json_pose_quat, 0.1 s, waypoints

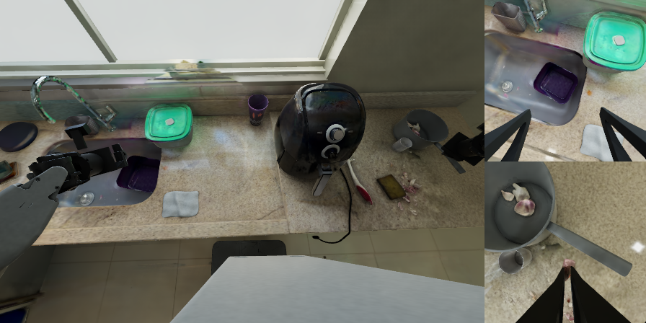R 470 -733 115, 27 -31 -91, -76 -65 0, 8. L 412 466 213, 55 17 -82, 30 -95 0, 89. Base. Head 0 65. Camera 164 61 736, 41 -2 -91, -1 -100 1
{"right": {"position": [0.470, -0.733, 0.115], "rotation": [0.088, 0.888, -0.409, 0.191], "gripper": 0.008}, "left": {"position": [0.412, 0.466, 0.213], "rotation": [0.047, -0.943, -0.142, -0.298], "gripper": 0.089}, "base": [0.000, 0.000, 0.000], "head": [0.000, 1.138]}

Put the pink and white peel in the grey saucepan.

{"right": {"position": [0.509, -0.743, 0.124], "rotation": [0.087, 0.888, -0.412, 0.183], "gripper": 0.000}}
